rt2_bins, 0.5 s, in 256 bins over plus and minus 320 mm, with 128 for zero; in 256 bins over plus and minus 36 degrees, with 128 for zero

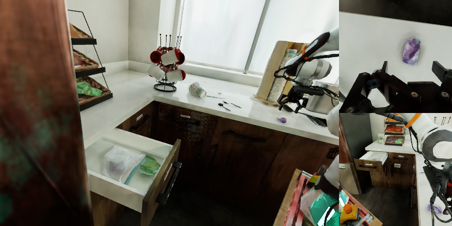R 264 -535 65, -1 0 -100, 83 55 0, 88. Camera 152 653 389, 61 -67 -42, -69 -71 12

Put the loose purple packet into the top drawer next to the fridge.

0 128 128 128 128 128 129 1
